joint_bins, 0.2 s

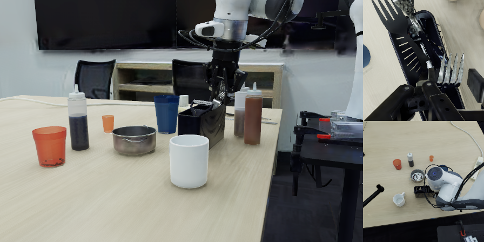R joints 23 12 16 -137 -29 147 -8, 403 293 132, 15 -16 -98, -93 32 -19, 41. Camera 144 1145 257, 40 -89 -21, -91 -41 0

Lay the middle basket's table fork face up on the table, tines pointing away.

128 128 128 128 128 128 127 2
